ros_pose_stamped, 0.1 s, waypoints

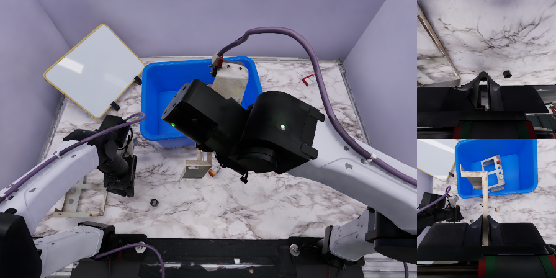R 218 32 293, 72 18 -67, 7 -98 -19, 11. L 152 268 42, 0 -4 -100, 7 -100 4, 20. Camera -24 32 715, 47 0 -89, 1 -100 1
right_pose: {position: {x: 0.2184, y: 0.0319, z: 0.2928}, orientation: {x: -0.913, y: 0.003, z: -0.395, w: 0.101}}
right_gripper: {position: 0.0111}
left_pose: {position: {x: 0.1523, y: 0.2678, z: 0.0417}, orientation: {x: 0.999, y: 0.037, z: 0.001, w: 0.020}}
left_gripper: {position: 0.0204}

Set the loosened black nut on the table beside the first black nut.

right_pose: {position: {x: 0.2231, y: 0.0200, z: 0.2982}, orientation: {x: -0.902, y: 0.023, z: -0.424, w: 0.083}}
right_gripper: {position: 0.0000}
left_pose: {position: {x: 0.1485, y: 0.2732, z: 0.0236}, orientation: {x: 1.000, y: 0.022, z: -0.006, w: -0.003}}
left_gripper: {position: 0.0000}
